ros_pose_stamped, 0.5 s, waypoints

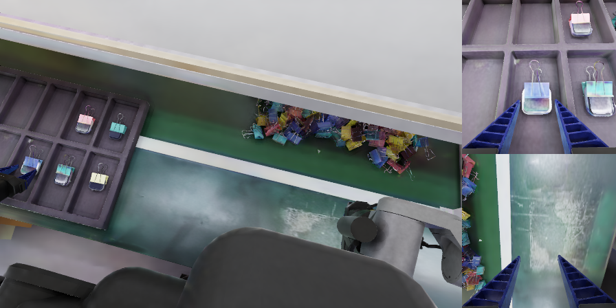R 251 -223 143, 17 -16 -97, -98 -9 -16, 60. L 213 665 34, 71 1 -71, 1 -100 0, 56. Camera 130 26 876, 31 8 -95, 25 -97 0
right_pose: {position: {x: 0.2506, y: -0.2231, z: 0.1433}, orientation: {x: -0.730, y: 0.674, z: -0.116, w: 0.001}}
right_gripper: {position: 0.0597}
left_pose: {position: {x: 0.2127, y: 0.6652, z: 0.0338}, orientation: {x: -0.924, y: -0.007, z: -0.382, w: 0.002}}
left_gripper: {position: 0.0559}

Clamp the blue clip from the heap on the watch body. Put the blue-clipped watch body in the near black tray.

right_pose: {position: {x: 0.2506, y: -0.2230, z: 0.1424}, orientation: {x: -0.730, y: 0.674, z: -0.112, w: 0.000}}
right_gripper: {position: 0.0598}
left_pose: {position: {x: 0.2122, y: 0.6669, z: 0.0843}, orientation: {x: -0.924, y: -0.007, z: -0.381, w: 0.002}}
left_gripper: {position: 0.0552}
